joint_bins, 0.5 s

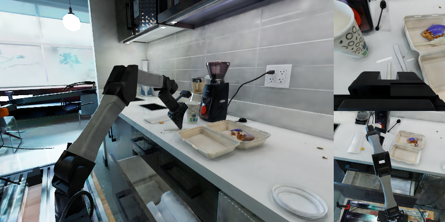R joints 24 135 125 -53 29 37, 510 168 15, 56 -27 -78, -36 -93 7, 8. Camera -1 -460 287, 55 80 -23, 82 -57 -1

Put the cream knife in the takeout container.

120 107 131 128 114 67 0
